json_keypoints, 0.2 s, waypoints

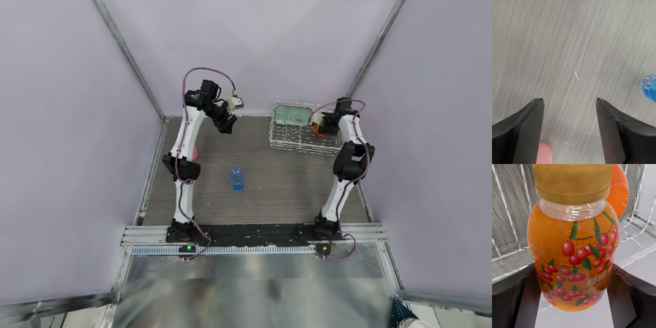R 522 -431 143, 52 5 -85, 84 -18 51, 56. L 431 104 272, 25 -58 -77, -93 -37 -2, 50. Camera -169 17 958, 50 1 -87, -1 -100 -2
{"right": {"points": [459.6, -437.5, 244.7, 490.3, -424.6, 123.2, 554.6, -438.2, 162.1]}, "left": {"points": [400.5, 174.2, 364.2, 398.5, 91.0, 270.8, 463.4, 117.0, 272.5]}}

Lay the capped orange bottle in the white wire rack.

{"right": {"points": [468.0, -439.8, 213.7, 501.3, -428.6, 97.6, 533.3, -434.5, 111.6]}, "left": {"points": [398.1, 174.7, 369.3, 397.5, 91.2, 276.4, 462.0, 117.4, 278.5]}}
